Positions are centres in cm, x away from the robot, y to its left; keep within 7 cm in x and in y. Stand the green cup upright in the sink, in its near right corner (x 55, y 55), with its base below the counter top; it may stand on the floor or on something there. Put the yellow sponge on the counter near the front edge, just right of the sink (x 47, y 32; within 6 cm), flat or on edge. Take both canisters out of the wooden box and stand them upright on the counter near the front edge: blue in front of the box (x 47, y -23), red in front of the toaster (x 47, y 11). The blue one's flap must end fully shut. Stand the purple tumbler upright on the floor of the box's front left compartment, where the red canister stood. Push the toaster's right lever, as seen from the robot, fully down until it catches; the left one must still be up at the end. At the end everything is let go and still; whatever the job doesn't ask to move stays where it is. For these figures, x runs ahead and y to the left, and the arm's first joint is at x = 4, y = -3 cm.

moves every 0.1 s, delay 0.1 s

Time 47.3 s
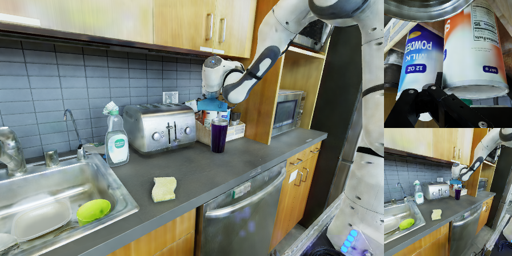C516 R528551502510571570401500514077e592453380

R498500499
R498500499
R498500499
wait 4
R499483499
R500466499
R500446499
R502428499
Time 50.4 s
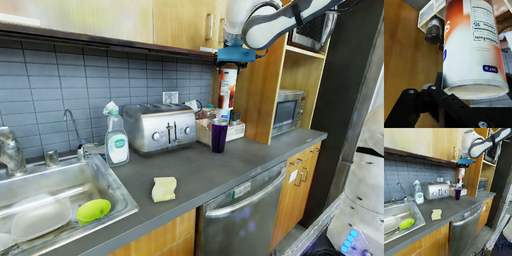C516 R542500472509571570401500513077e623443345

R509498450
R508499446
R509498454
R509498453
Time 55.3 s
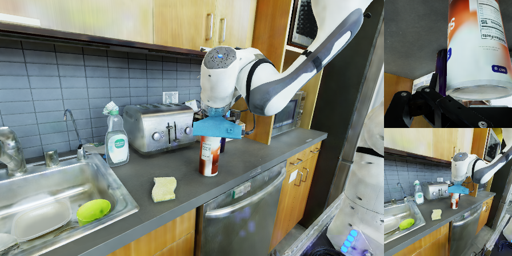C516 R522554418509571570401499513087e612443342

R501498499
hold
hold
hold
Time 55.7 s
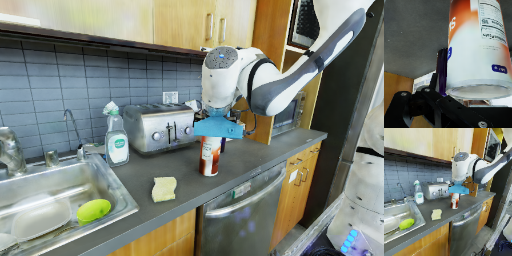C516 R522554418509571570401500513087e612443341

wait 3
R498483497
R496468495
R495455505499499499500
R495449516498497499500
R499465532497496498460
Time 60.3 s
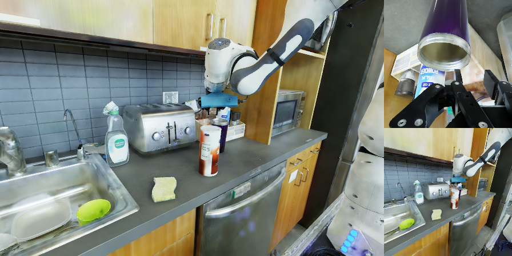C516 R526544465507577564400506503034e606444358

R501500498
R501500498
R501501498
R501501498
R501501498
R502501498
R501500499
R501500499
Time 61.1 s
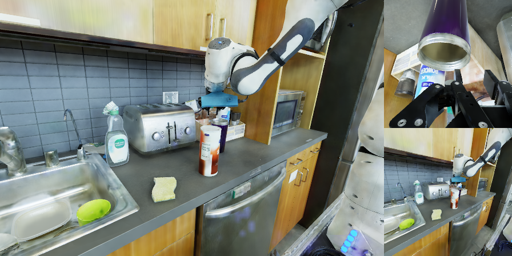C516 R526544465507577564400506503034e606444358

hold
R501510505
R502519510
R502520511
R500525514
R498525515
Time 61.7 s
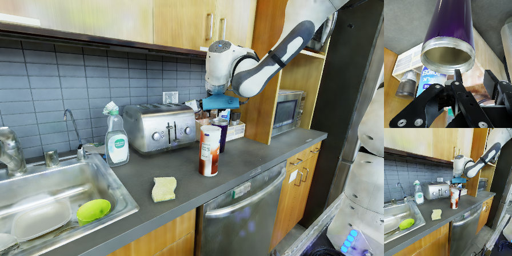C516 R528547465508576564400509502034e605444359

R497525515
R496520513
R495517513500501503500
R495515513500501503500
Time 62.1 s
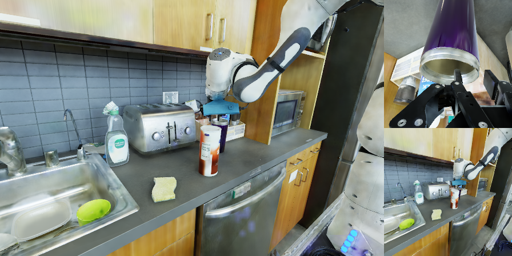C516 R528552466508577564400509502034e604445362

R495514513500501503500
R495514513500502503500
R494514514500502503500
R493514514500502503500
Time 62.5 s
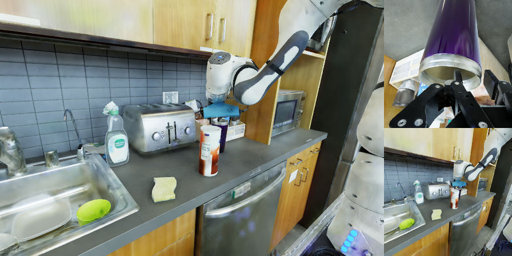C516 R529555467508577564400509501034e603445364

R493512513501501503500
R493509512501501503500
R494507511500501503500
R494505511500502503500
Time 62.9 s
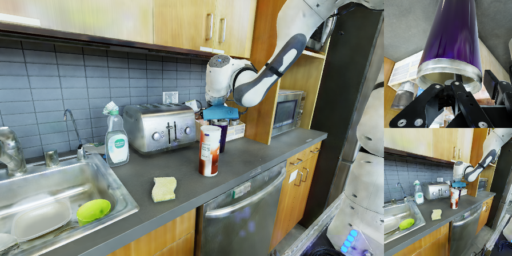C516 R529557468508576564400510501034e602446365

R494505510500502503466
R494505510500502503466
R495506509500501503469
R496505506500501502478
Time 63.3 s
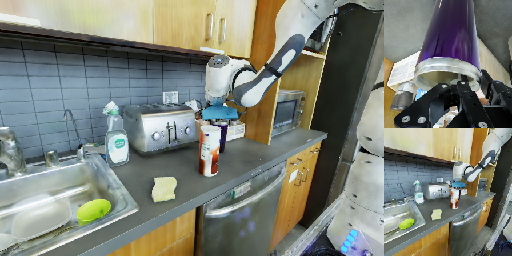C516 R528557469508576564400508502018e601446366

R498504503500501501487
R499503500500500500491
R500503499499500500491
R500503499499500500491
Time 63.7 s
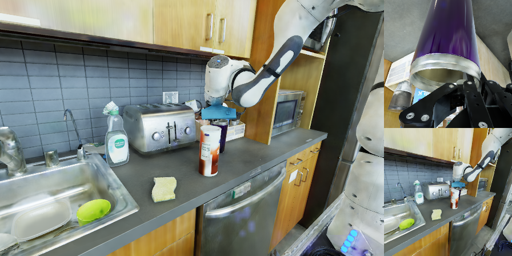C516 R527557471507576564400507503009e601446367

R500503499
R500503499
R500503499
R500503499
R500503499
R500503499
R500503499
R500503499
R500503499
R500503499
R500503499
R500503499
R500487499
R500470499
R506449497500498500491
R514428496501496499491
R533424500502490498491
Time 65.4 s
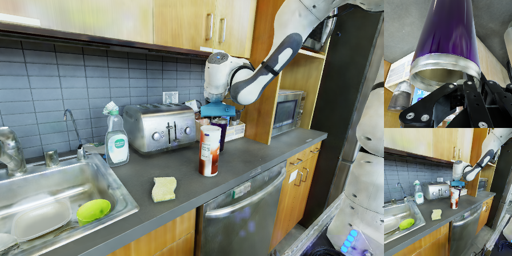C516 R526553471506578562400505503009e602446366

R550428503502485498491
R547447506502486498491
R536464506502488499491
R520477504501491499491
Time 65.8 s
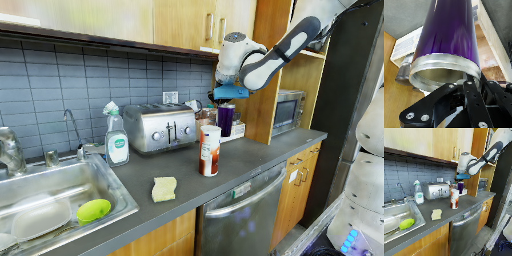C516 R536537476500577564400506493009e610444357

R508483502500493499491
R504485502500494499491
R503484503501494499491
R503484505501495499491
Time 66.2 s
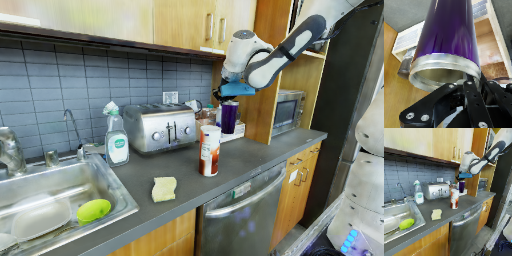C516 R539535478496577564401506487009e613443355

R503484506501495499491
R503483507501495499491
R501484506501496499491
R500485504501497499491
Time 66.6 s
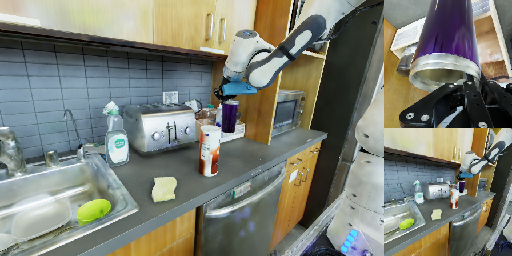C516 R540534480495577564401506485009e613443355

R499486502501497499491
R499486501
R499486501
R499486501
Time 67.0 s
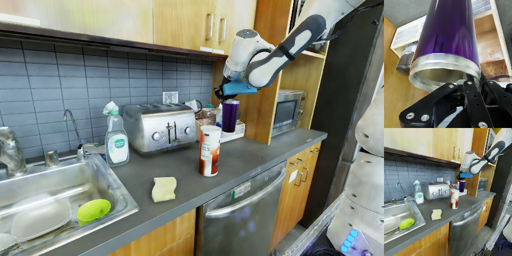C516 R540533480494577564402506484009e613443356

R500488501
R501491499
R502494498
R503497497
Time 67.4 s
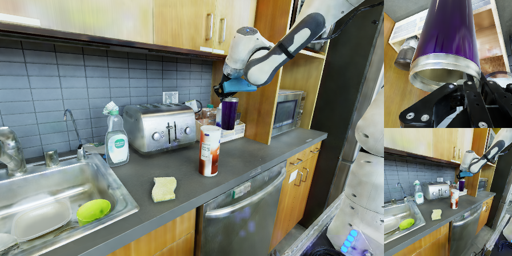C516 R539531481493577564402506482009e613443355

R503499497
R503501497
R503502497
R503502497
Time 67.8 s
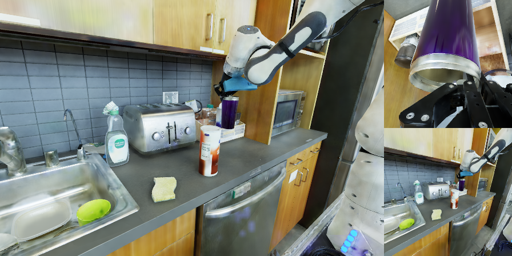C516 R540530481493576564402506481009e614443355

R502502497
R501501498
hold
hold
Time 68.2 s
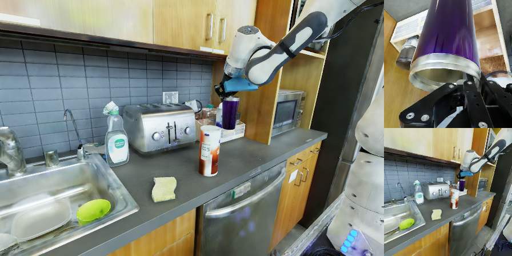C516 R540530481493576564402507482009e614443355

hold
R490500511
R482500523
R473500535
R466502545
R470505540
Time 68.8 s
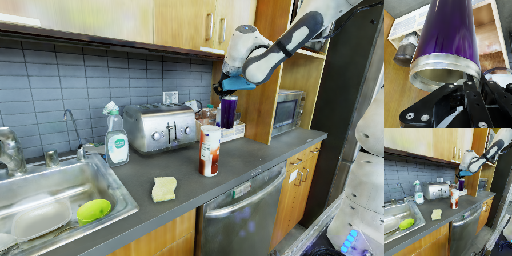C516 R538529484493576564402506482009e612444357

R468506542
R467506543
R465508545
R463512546
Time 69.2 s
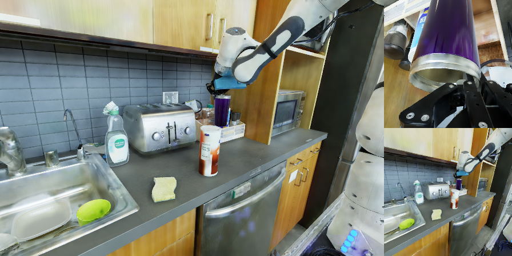C516 R531529493493576564402506482009e606445366

R468525540
R473536534
R479544527
R484544522
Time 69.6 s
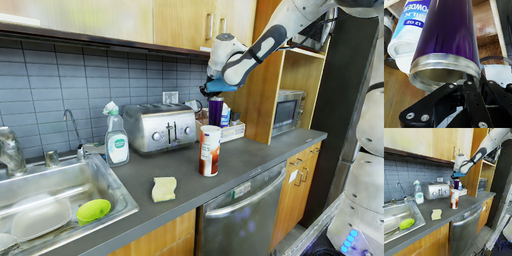C516 R524535501494577563402507481009e600449374

R487534518502500502491
R500500500500500500491
R500500500
R502500499
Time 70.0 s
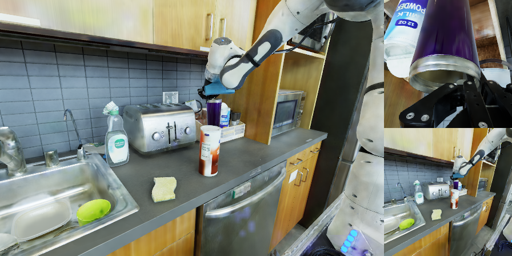C516 R523536502494577563402508481010e598450377

hold
R501502499
R500503499
R500503499
R500502499
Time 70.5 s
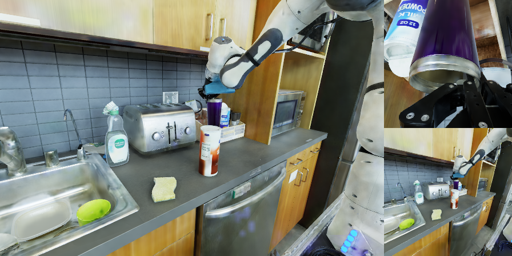C516 R523536502494577563402508481009e598450377

hold
hold
hold
hold
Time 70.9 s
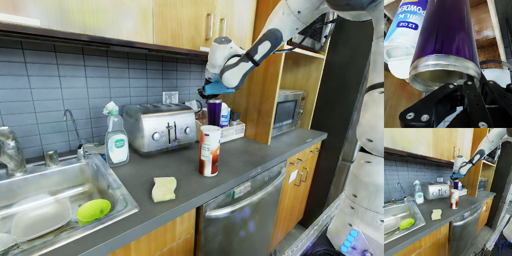C516 R523537501494578563402508481009e598450377

hold
hold
hold
hold
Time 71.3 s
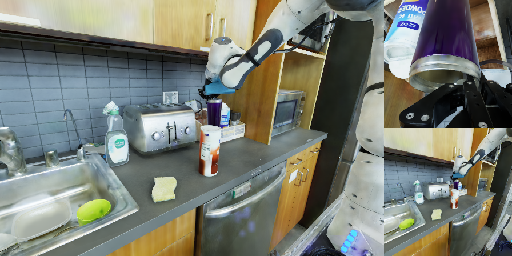C516 R523537502494578563402508481009e598450377

R495498497501500501491
R491495494501500503491
R488503497501500503491
R488511500502500503491
R488520505501501503491
R487527509502501503491
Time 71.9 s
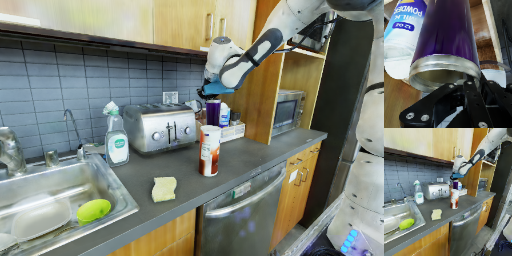C516 R521537500493578563402507480009e598450377

R487531511502501503491
R488532512502501502491
R490523512502501502491
R491519512503501502491
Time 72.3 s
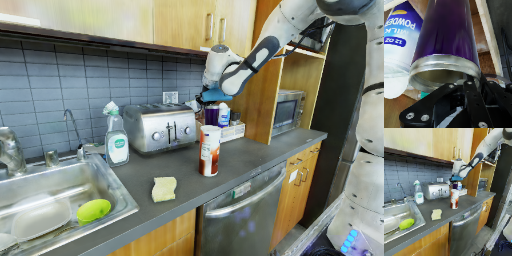C516 R520546500493578562402507480009e596452380

R491515512503501503491
R491515511503501503491
R491512510503501503491
R491511509503501502491
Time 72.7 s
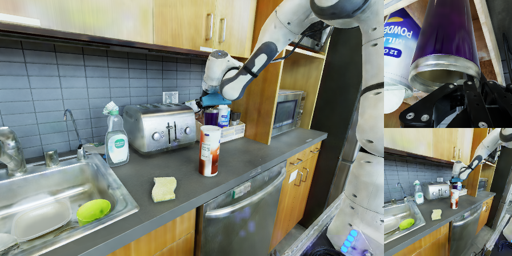C516 R520550501493578562402507480009e594453382

R491510509503500502491
R491510509503500502491
R492511509503500502491
R492512509503501502491
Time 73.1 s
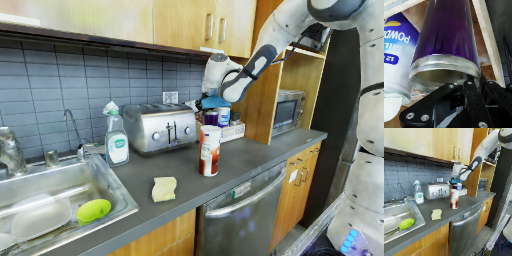C516 R520553501493578562402507480009e593454383

R492510509503501502491
R491507509503501503491
R491504509503500503491
R492503508502500502491
